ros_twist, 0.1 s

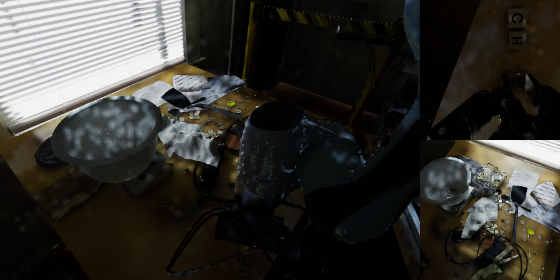R 453 205 17, 0 1 -100, 100 0 0, 25. Camera 479 479 542, 18 -73 -66, -97 -25 1

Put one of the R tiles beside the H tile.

twist: {linear: {x: -0.005, y: -0.009, z: 0.034}, angular: {x: 0.00, y: 0.00, z: 0.00}}
gripper: {position: 0.029}
